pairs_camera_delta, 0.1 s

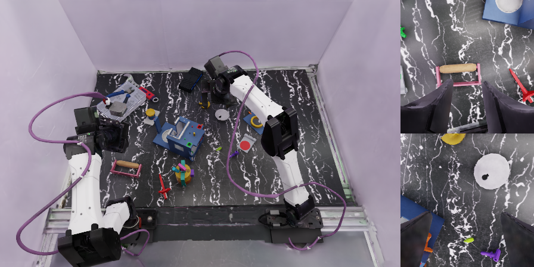R 69 -121 1032, -11 10 99, 99 -6 11, 86. L -277 29 862, 18 -16 97, 96 22 -14, 35. Camera 962, -1 -50 -87

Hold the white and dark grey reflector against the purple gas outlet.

R: position x=+20 y=+1 z=+35 rotation rx=-0.9 ry=+5.4 rz=+6.6 grip=+1 | L: grip=+1
